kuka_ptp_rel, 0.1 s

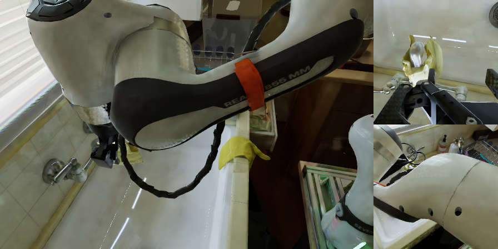R joints 44 10 -28 -98 -16 111 18, 622 115 449, 14 -30 -94, -3 95 -31, 70. Camera 391 433 828, 18 -73 -66, -97 -24 0

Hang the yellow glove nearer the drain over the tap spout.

PTP_REL {A1 0.02, A2 0.06, A3 -0.01, A4 -0.02, A5 -0.03, A6 0.24, A7 0.04}
